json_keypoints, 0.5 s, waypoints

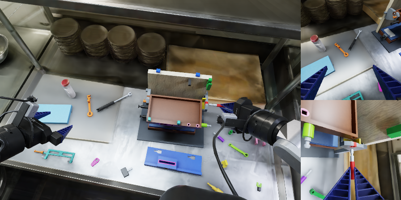R 518 -141 164, 56 57 -60, 70 5 71, 10. L 342 425 190, 76 -29 -58, -34 -94 2, 103. Camera 95 54 851, 50 10 -86, 19 -98 0
{"right": {"points": [450.3, -209.5, 235.3, 507.7, -142.0, 153.0, 528.5, -140.4, 174.1]}, "left": {"points": [250.9, 460.3, 260.0, 320.6, 367.4, 191.2, 363.1, 483.2, 188.6]}}

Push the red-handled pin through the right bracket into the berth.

{"right": {"points": [451.4, -207.1, 236.9, 512.3, -139.3, 158.2, 526.3, -138.3, 172.4]}}
